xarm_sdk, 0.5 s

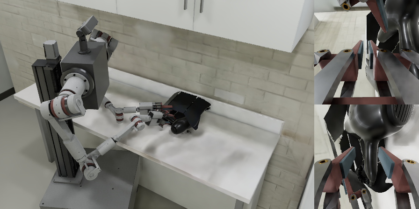R 454 102 85, 60 65 -46, -36 -30 -88, 44. L 447 145 140, 98 18 1, 1 3 -100, 9. Camera 539 -1497 1290, -9 82 -56, 99 10 0
right.set_servo_cartesian([454.4, 102.0, 84.5, -117.7, 3.2, -44.7])
right.set_gripper_position(480)
left.set_servo_cartesian([447.4, 145.3, 139.6, -89.3, 1.5, -79.9])
left.set_gripper_position(101)

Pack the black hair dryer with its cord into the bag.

right.set_servo_cartesian([446.9, 81.6, 85.9, -117.5, 0.0, -43.2])
right.set_gripper_position(491)
left.set_servo_cartesian([447.5, 145.3, 139.6, -89.3, 1.5, -79.8])
left.set_gripper_position(19)
